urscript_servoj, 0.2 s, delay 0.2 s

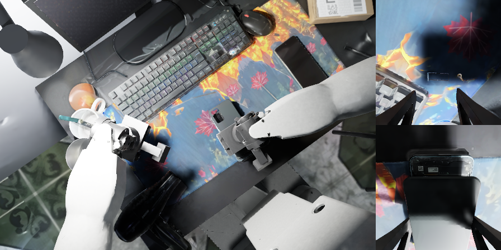R joints -28 -46 74 117 53 10 81, 319 -85 39, 1 0 -100, 17 98 0, 73. L joints 47 44 -76 -96 -29 -16 76, 492 130 64, -10 -9 -99, -42 91 -4, 49. Camera 387 44 904, 5 -5 -100, -67 -74 0
servoj([-0.4880, -0.8006, 1.2861, 2.0474, 0.9269, 0.1810, 1.4187]) # right
rq_move(47) # right
servoj([0.8218, 0.7624, -1.3202, -1.6691, -0.5006, -0.2731, 1.3207]) # left
rq_move(115) # left

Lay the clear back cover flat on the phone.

servoj([-0.4781, -0.7987, 1.2999, 2.0386, 0.9431, 0.1785, 1.4028]) # right
rq_move(65) # right
